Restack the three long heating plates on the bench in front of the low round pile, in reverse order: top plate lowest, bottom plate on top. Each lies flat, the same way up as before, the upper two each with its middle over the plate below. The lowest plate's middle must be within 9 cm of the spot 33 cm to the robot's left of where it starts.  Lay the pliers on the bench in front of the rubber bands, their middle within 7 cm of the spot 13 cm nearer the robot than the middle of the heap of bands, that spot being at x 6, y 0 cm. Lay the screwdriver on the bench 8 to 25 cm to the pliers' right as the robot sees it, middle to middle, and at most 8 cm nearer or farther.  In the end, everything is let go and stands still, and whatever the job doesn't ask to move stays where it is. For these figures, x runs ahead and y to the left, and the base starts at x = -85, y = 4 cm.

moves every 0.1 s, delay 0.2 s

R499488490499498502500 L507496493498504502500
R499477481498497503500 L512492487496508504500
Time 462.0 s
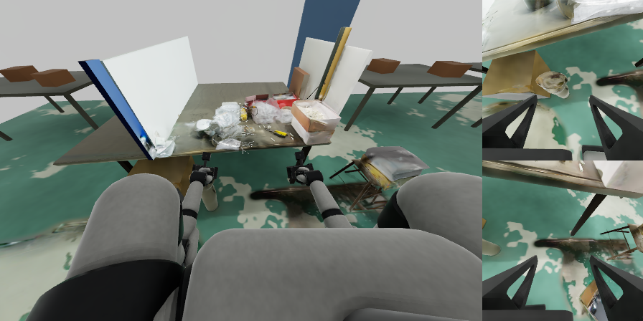C546 R576657384510565575598482503090e571604264 L441656382489565575598519498089e451603263

R500472478498496503500 L515491484494510505500
R501476476498496503500 L512493483494510505500
R500476475498495504500 L513492483494511505500
R499476475497495504500 L512493483494510505500
R500475476497496504500 L513492483494510505500
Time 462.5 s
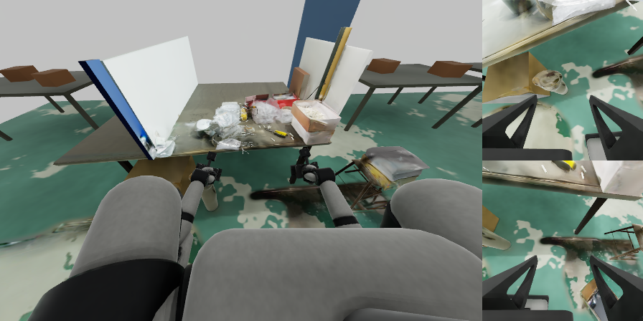C546 R575643373500568573599489511090e577605256 L450651375497571570595524480089e445602259

R498475477498496504500 L513491483495510505500
R498476477498496503500 L513491484495510505500
R497476476497495504500 L512491484494510505500
R497474476497495504500 L513491484494511505500
R499474477498496503500 L511487488496510505500
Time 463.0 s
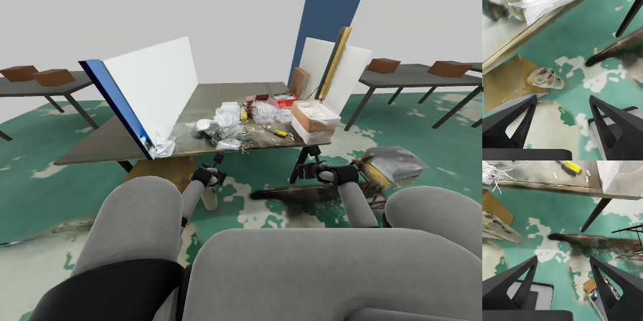C546 R574630361489571570598497518090e582604248 L460649365504579561588526461089e438598257

R498486487499497502500 L514486485495512506500
R499498496 L519486480493514507500
R499502499 L510488489496509505500
R499502499e509495500 L508487491497508505500
Re510494500 L514488483494512506500
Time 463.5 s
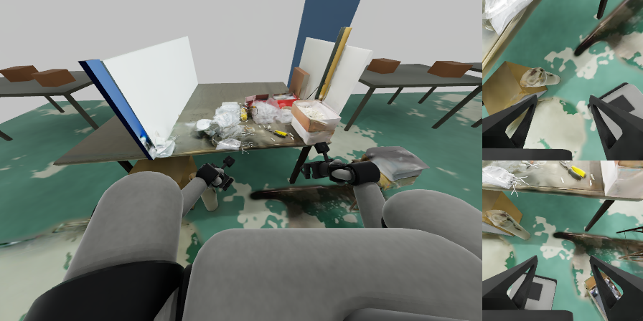C546 R574622356485571569598500522090e585603245 L470643357511585552576527441089e430591260

R504501501 L512489489496510504500
R503500501 L508487491497508505500
L513486483494511507500
L514488489496509504500
Re510494501 L509485494497509504500
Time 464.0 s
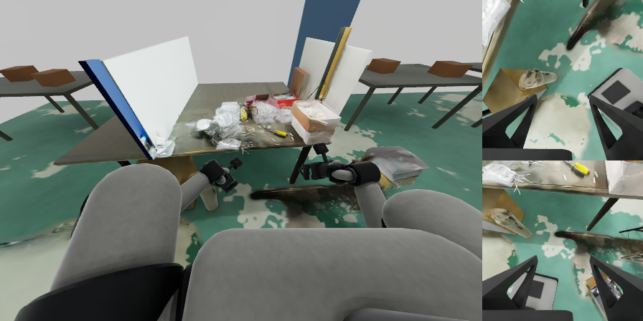C546 R573623355484572568597501523090e587602245 L479640347512591539561524425089e426584265

Re510494501 L513486485495512506500e493469523
R502499500 L510489490496508505500
R501498501 L507486495498507506500
L511487488495511507500
L512490490496509504500
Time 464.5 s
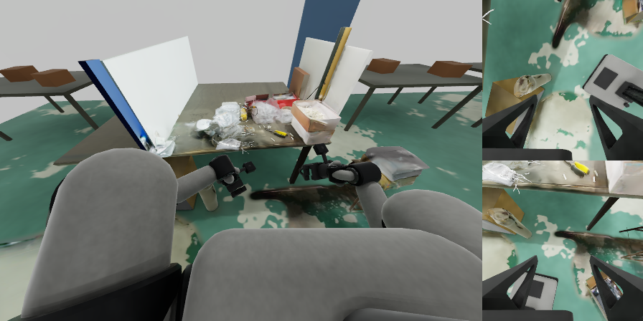C546 R573624355484572567597501523090e589601244 L486634341511595530547522414089e424573274

Re509494501 L511486496498508504500
Re510493501 L514488486495511506500
L513490490496508504500e506476519
L512487495497508504500e509473520
L515486489496511506500
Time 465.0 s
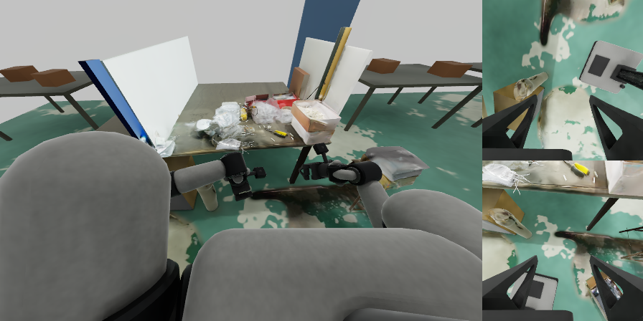C546 R573623355484572567597501523090e591599245 L496630330509598516526513404089e427562284

L514488492497509503500
L514489494497508503500
L510492489495508504500
L515489489495509503500
L508492497498505502500e510481511
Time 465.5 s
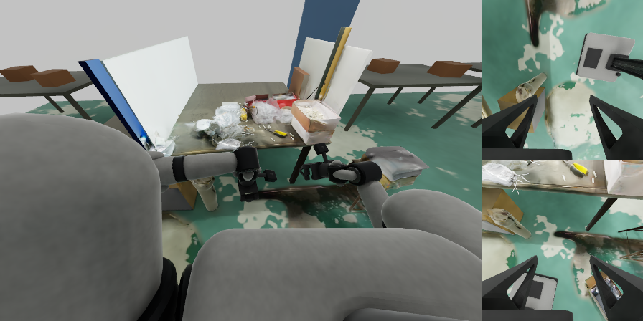C546 R573623355484572568597500522090e591599245 L504625324505600507509506401089e432552291

L505495498499503502500e510482509
Re505497501 L506494499500504502500
Re505496501 L508493498499505502500
L507495498499504501500
L505497498499503501500
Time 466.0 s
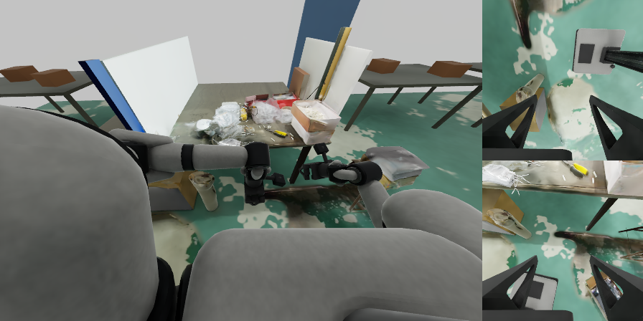C546 R573623355484572568597501523090e592599245 L508622320502600503501503400089e437545296

L505497497498503501500
L505497497498503501500e509485505
L505497498499502501500e509484505
L503496504
L502497505
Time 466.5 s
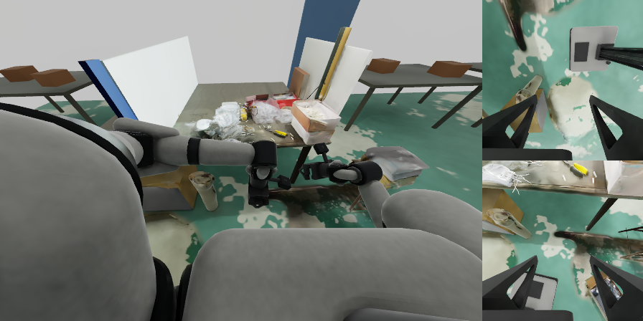C546 R574623355484572568597500522090e592598245 L510622317500600498496498400089e440542298

L499499504
L499500504
L499500504
L499500504
L499499503
L499499502
hold
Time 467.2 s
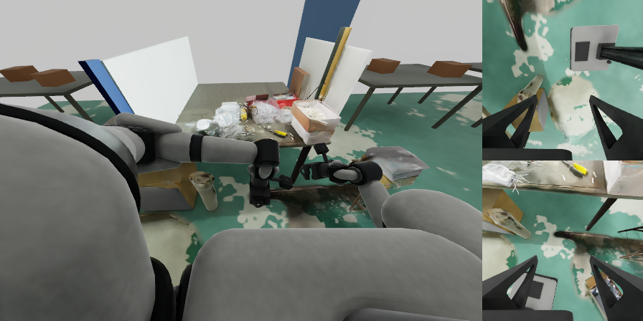C546 R574623355484572568597500522090e592598245 L511621318500600500496500400089e442540299

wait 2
B505500499
B510501499
B515502500
B518503500
B519504500
B519504500
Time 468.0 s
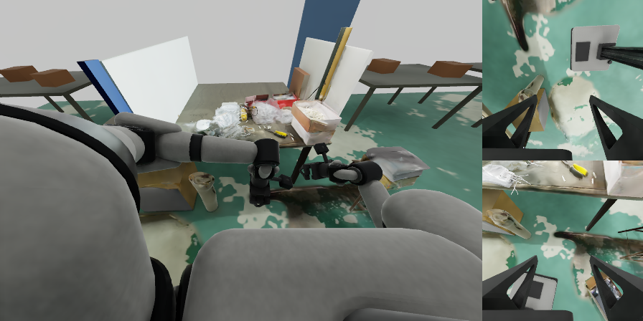C545 R577620355485572568598500522090e596595244 L514618318500600500495500400089e445537299

B519504500
B519504500
B519504500
B519504500
B519504500
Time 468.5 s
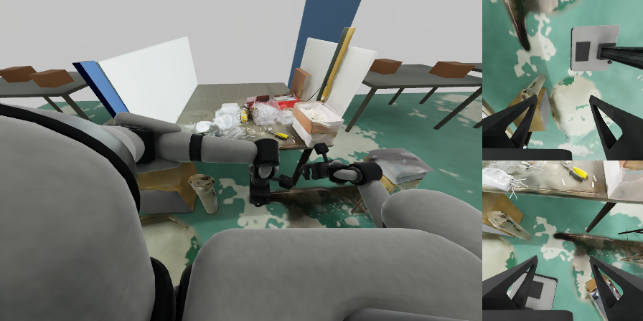C546 R577622357485572568598500521090e594597246 L514620320500600500495500400089e444539302

B518504500
B518504500
B518504500
B519504500
B519504500
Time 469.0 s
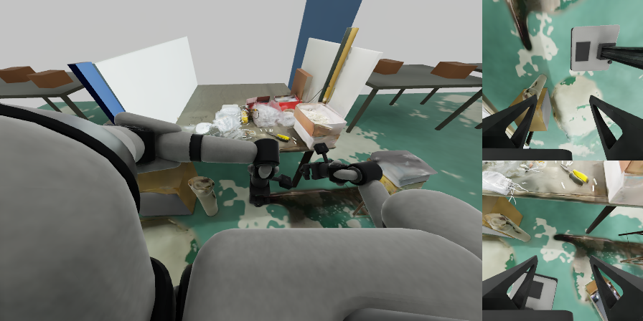C546 R582622354485572568598500522090e599597243 L518620317500600500495500400089e449539298

B519504500
B519504500
B519504500
B519504500
B519504500
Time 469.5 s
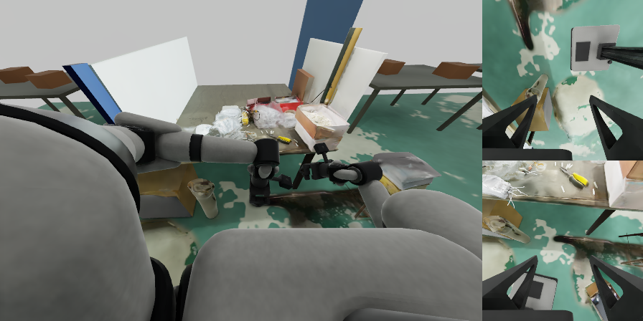C546 R580620352485572568598500521090e598595241 L516617315500600500495500400089e447537297

B519504500
B519504500
B519504500
B519504500
B519504500
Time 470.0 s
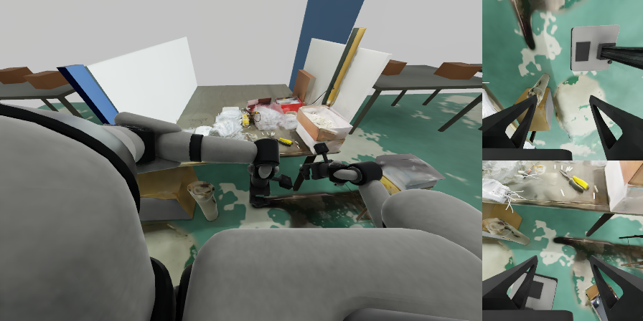C545 R578623359485572568598500521090e596598248 L515621322500600500494500400089e446540304

B519504500
B519504500
B519504500
B518504500
B518504500
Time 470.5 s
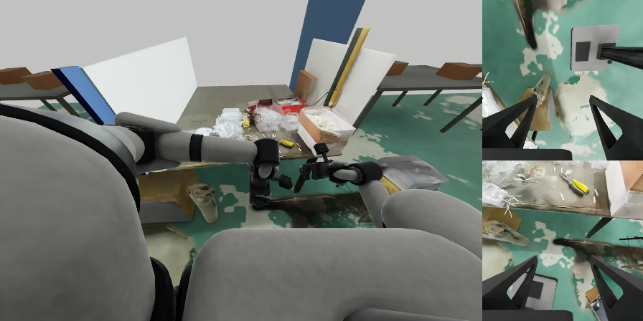C546 R576621360485572568598500521090e593596249 L512619324500600500494500400089e443538306

B518504500
B519504500
B519504500
B519504500
B519504500
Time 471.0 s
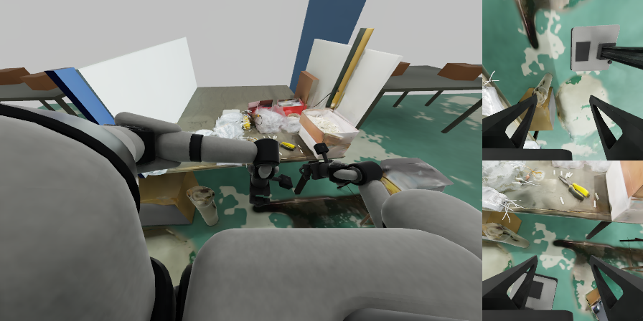C546 R577623355485572568598500521090e594598244 L514621319500600500494500400089e444540301

B519504500
B519504500
B519504500
B519504500
B519504500
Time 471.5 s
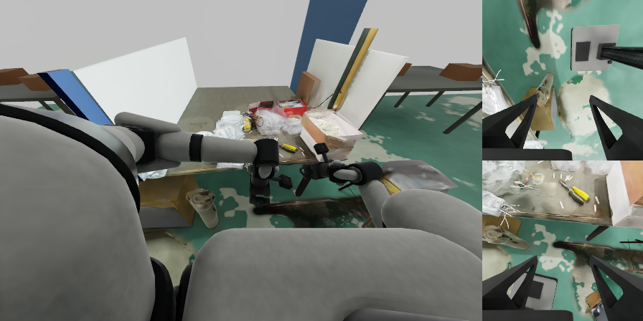C546 R582622353486572568598500521090e599597242 L518619317500600500494500400089e449539299

B519504500
B519504500
B519504500
B519504500
B519504500
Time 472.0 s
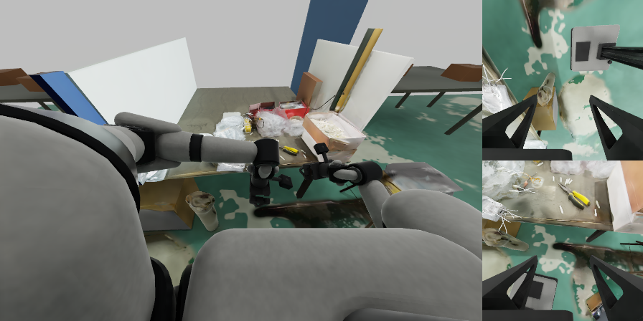C546 R580621357485572568598500521090e597596246 L516619320500600500494500400089e447538302

B519505500
B518505500
B518504500
B518504500
B519504500
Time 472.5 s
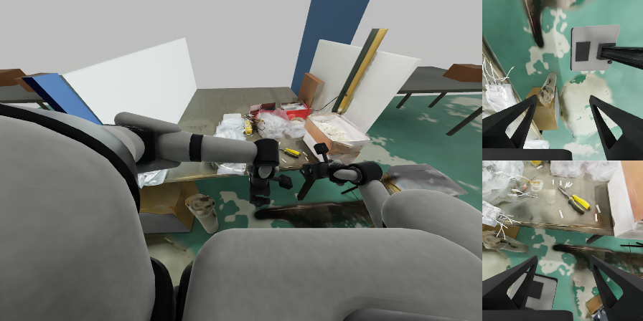C546 R579625356485572568598500521090e596600245 L516623320500600500494500400089e447542301

B519504500
B519504500
B519504500
B519504500
B519504500
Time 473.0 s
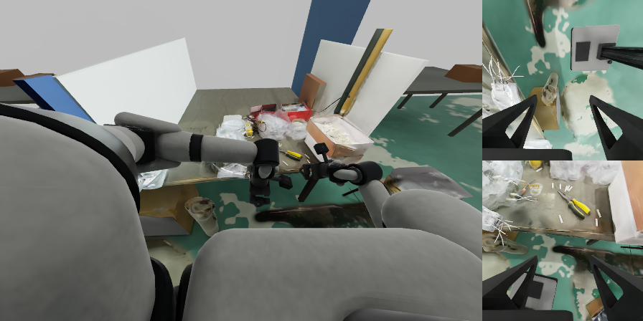C546 R579622357486572568598500520090e596597246 L515620321500600500494500400089e446539303

B519504500
B519504500
B519504500
B519504500
B519504500
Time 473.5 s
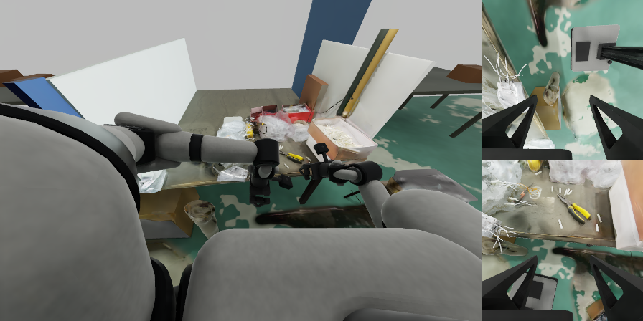C546 R580623356485572568598500521090e597598245 L516620320500600500494500400089e447540301

B519504500
B519504500
B519504500
B519504500
B518504500
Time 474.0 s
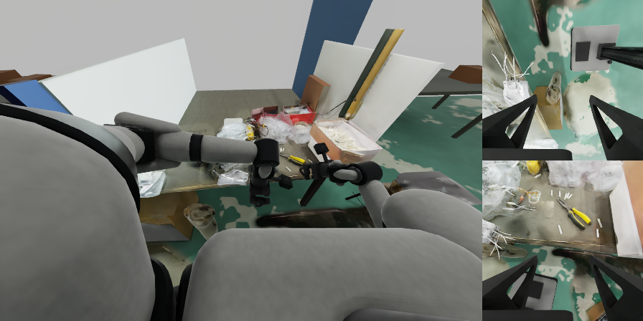C546 R580624358485572568598500522090e598599247 L517622321500600500495500400089e448541302

B518504500
B518504500
B519504500
B519504500
B519504500
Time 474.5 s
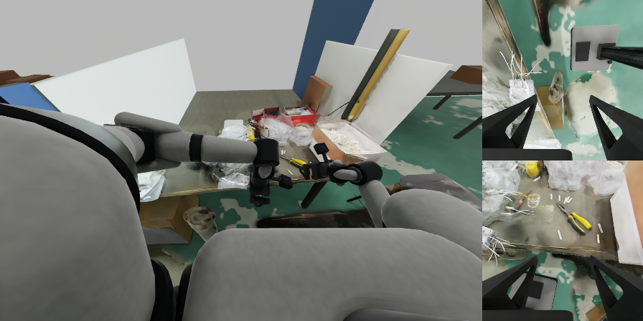C546 R578623354485572568598500522090e596598243 L515621317500600500495500400089e445540299

B519504500
B519504500
B519504500
B519504500
B519504500
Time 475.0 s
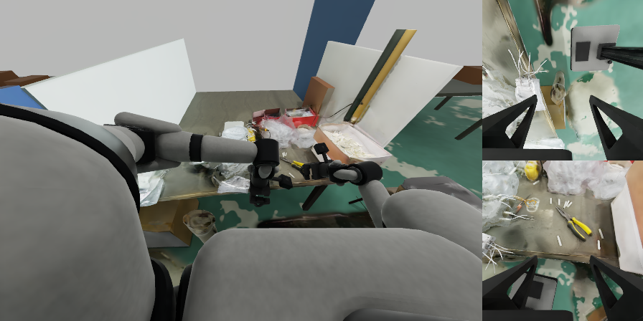C546 R580627357485572568598500522090e598603246 L517625320500600500495500400089e448545301

B519504500
B519504500
B519504500
B519504500
B519504500
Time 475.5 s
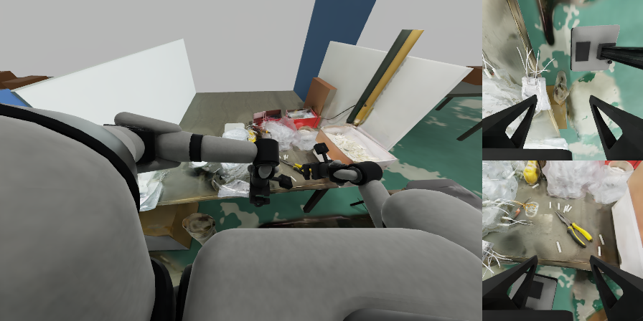C546 R578623357484572568598500522090e597598246 L515621320500600500496500400089e446540301

B519504500
B519504500
B519505500
B519505500
B518504500
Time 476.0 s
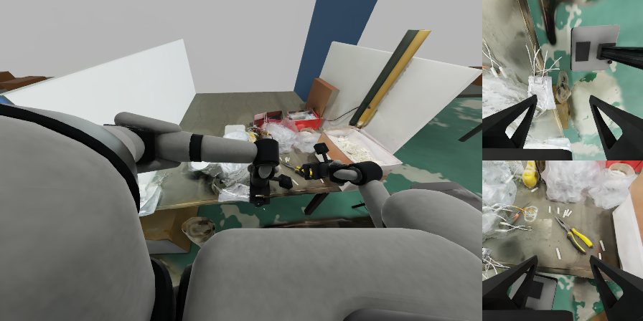C546 R581622358485572568598500521090e598597247 L517620322500600500494500400089e448539303

B518504500
B518504500
B519504500
B519504500
B519504500
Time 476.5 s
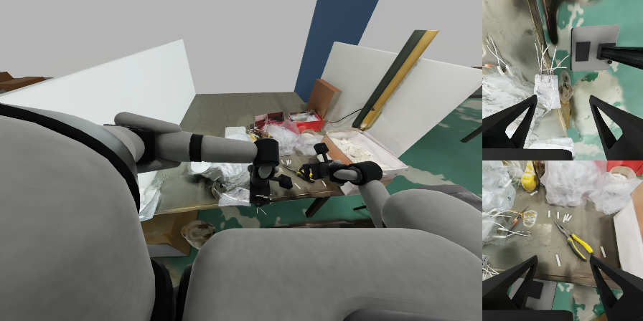C546 R580623357485572568598500521090e598598246 L517620321500600500495500400089e448540302

B514503500
B509503500
B505502500
hold
hold
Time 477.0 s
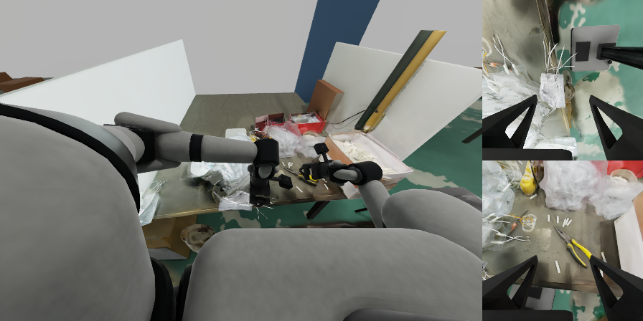C546 R578622354485572568598500521090e596597244 L515619318500600500495500400089e446538299

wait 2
L497509506500503506500
L493517511501506512500
L494519514502507514494
L497516514502507513494
L499509509501504508500
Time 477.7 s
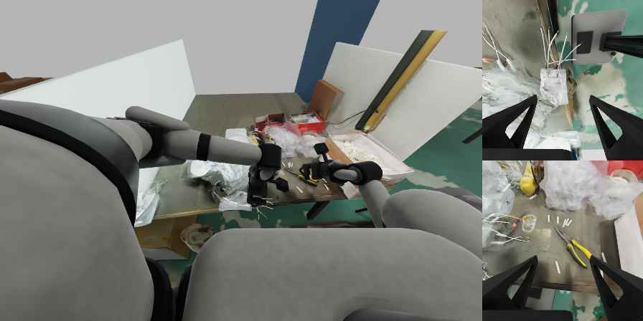C546 R578622354485572568598500521090e596597243 L511626321486599501490500401087e452536301

L500508508501504507500e523492505
L497511508501504508500e526492505
L497511508502504509500
L501506505502503504500
L501505504501502504494
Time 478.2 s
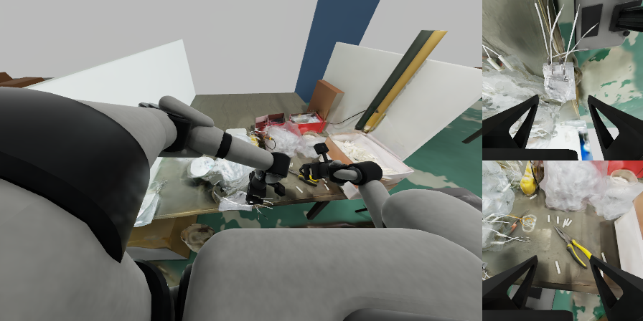C546 R578622354485572568598500521090e596597243 L509632325470595505483500402083e465533305

L498506505501502505494
L497506504500502505500
L499505504500502504500e516495501
L499505505501502504500e517495501
L500504506502503504500
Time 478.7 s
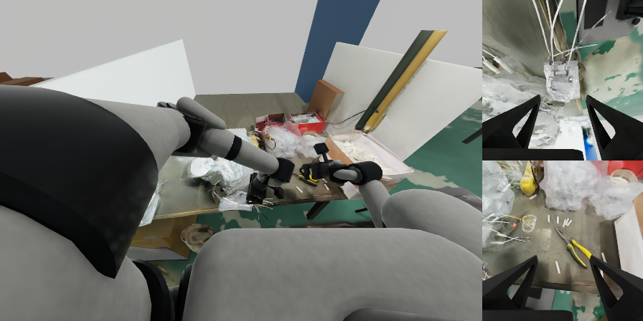C546 R578622354485572568598500521090e596597243 L507635327463593506480499402077e471533305

L501503504501502503500
L501502502
hold
hold
hold
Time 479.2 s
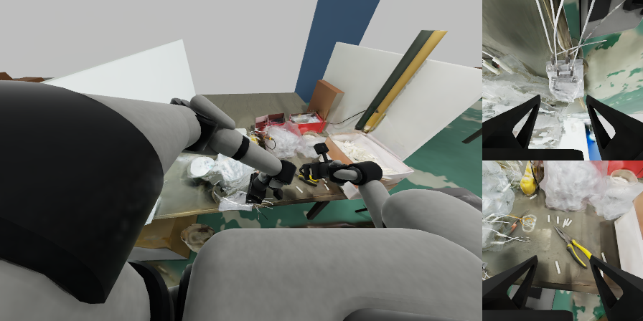C546 R578622354485572568598500521090e596597243 L507636328460591509478500402077e475533305

hold
L494514500
L489528500
L489530498
L493523499
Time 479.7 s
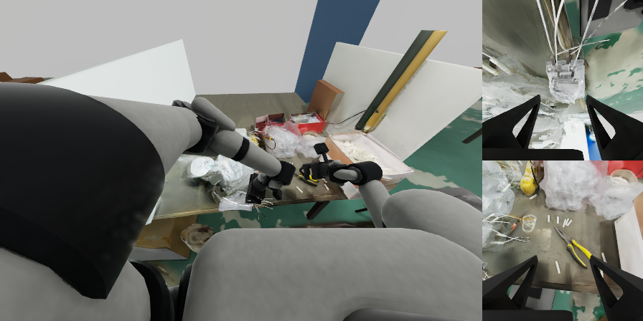C546 R578622354485572568598500521090e596597243 L505641329459591508479499402077e475535305

L497512502
L499506503
L500503501
L500502501
L501501502501500500460
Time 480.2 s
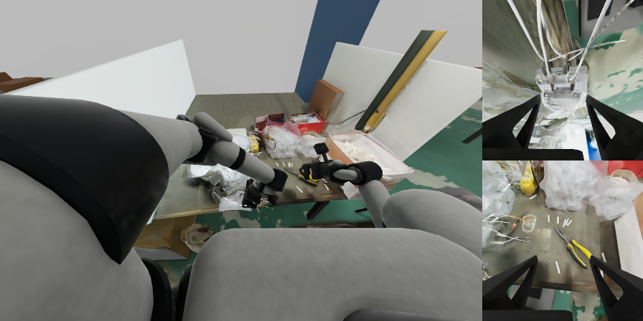C546 R578622354485572568598500521090e596597243 L503647328459591507479498402077e474540305

L501501502501500500460
L500500501500500500460
L500500501500501499460
L500500501500501499460
L502500501
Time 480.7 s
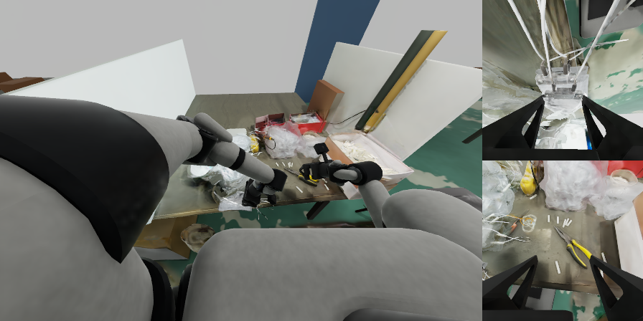C546 R578622354485572568598500521090e596597243 L502647328459591507479498402062e474541305

L505497499501498500490
L508494498501495500490
L508495494500489500490
L510495492499485500490e509507501
L508496491499484501490e509508501
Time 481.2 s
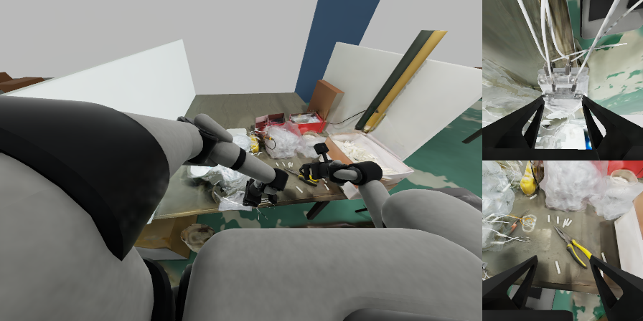C546 R578622354485572568598500521090e596597243 L505646328460591504488500401062e475543305

L508494492499484501490
L505481492500488501490
L497470489499491501490
L495478493499496501490
L493491500e499490501
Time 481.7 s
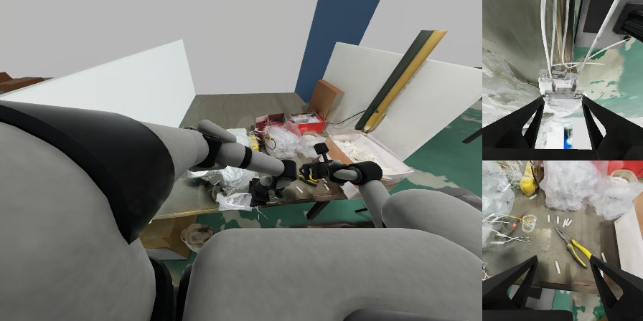C546 R578622354485572568598500521090e596597243 L510639323460592496507499400062e476545306

L495498499e503493500
L498498501
L501498500
L501498500
hold
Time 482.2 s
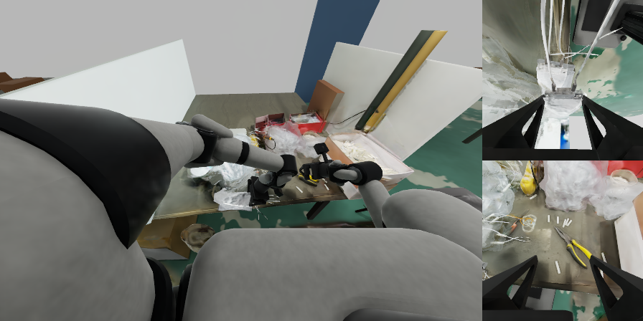C546 R578622354485572568598500521090e596597243 L507637324459591496508499400062e474543306

hold
hold
hold
hold
L485498495
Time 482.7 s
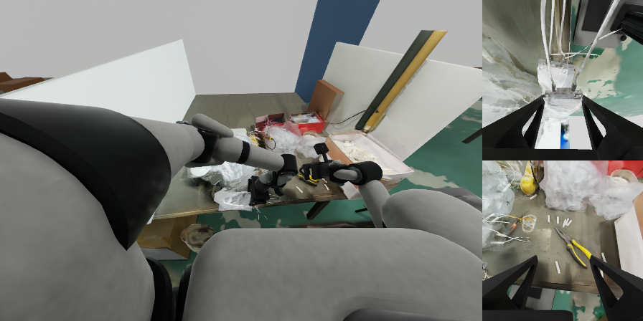C546 R578622354485572568598500521090e596597243 L508637324459591496509499400062e473542306

L471496492
L461496492
L460496495
L463497494501499500490e477476494
L464498494e482472493
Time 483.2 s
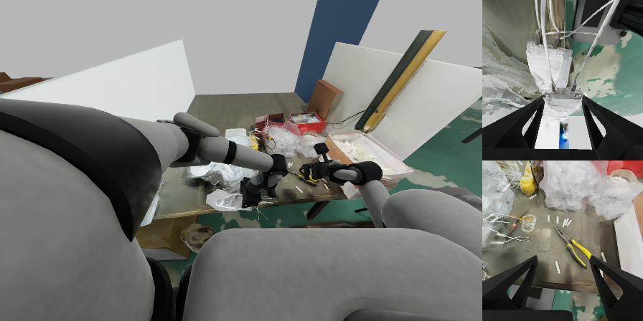C546 R578622354485572568598500521090e596597243 L494636319459591494509498400062e463538304

L464495499
L464496500
L464498497
L462499495
L464498497e485479488
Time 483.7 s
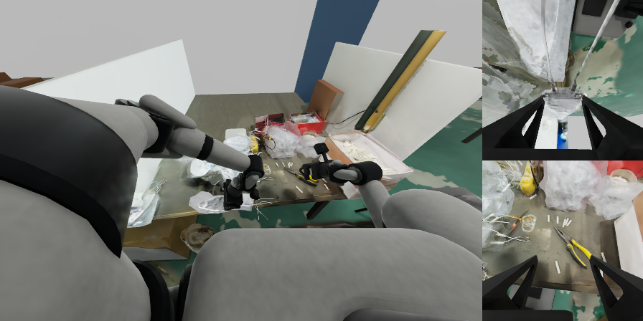C546 R578622354485572568598500521090e596597243 L476635317459591495510499401062e453528300

L465498497e486480488
L465499500
L465502502
L465503503
L466506508
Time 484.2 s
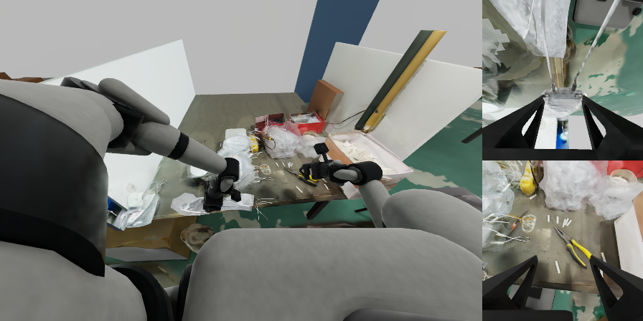C546 R578622354485572568598500521090e596597243 L460636316459591495510499400062e446522295

L467509516
L469510517e488506494
L471513517e488511496
L474517514
L479516513
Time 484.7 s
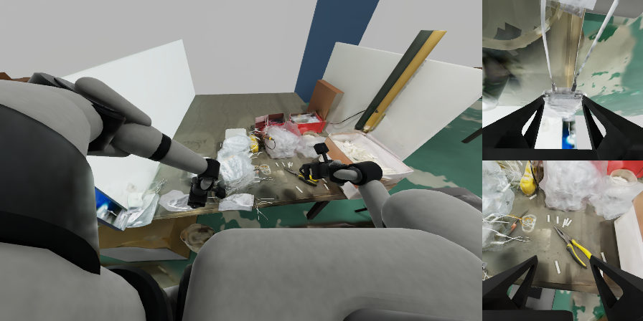C546 R578622354485572568598500521090e596597243 L443640323459591496510500400062e442522292

L487511510
L493512505
L499516502
L500516501e496517501
L500514500e495514499
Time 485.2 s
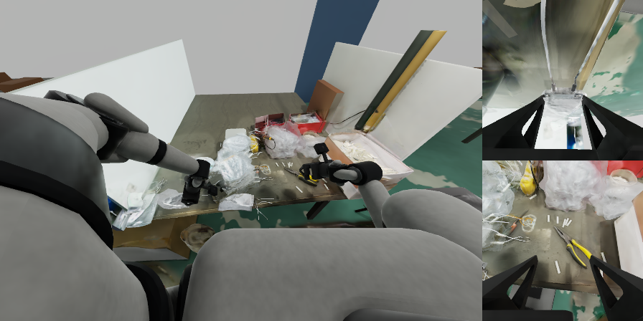C546 R578622354485572568598500521090e596597243 L436646327458591495511499401062e441527293

L498511499
L493507499
L496507499
L498508498
L498508500
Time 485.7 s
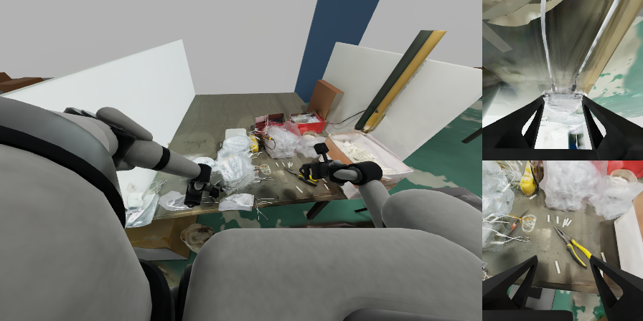C546 R578622354485572568598500521090e596597243 L437651328460591495511499401062e440532293

L500507500
L501504501
L501502501
L500500502
L500500503
